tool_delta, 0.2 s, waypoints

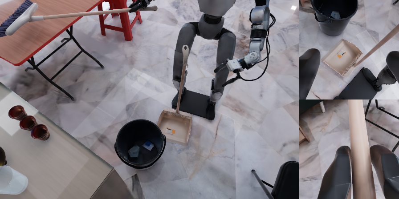R -133 725 1057, -86 49 -16, -19 -2 98, 19. L 318 832 637, -74 66 -13, -38 -24 89, 68. Camera 1501, -3 85 53, 100 4 0

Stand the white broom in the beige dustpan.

R514491475516499492481 L500500500500500500502
